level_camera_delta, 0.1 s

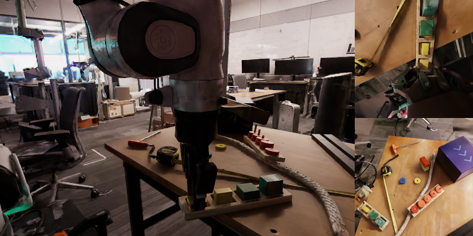R 26 231 369, 0 100 0, 21 0 -98, 26. Camera 258, -1 22 98, 100 3 0

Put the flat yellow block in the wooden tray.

R501501501500500500474
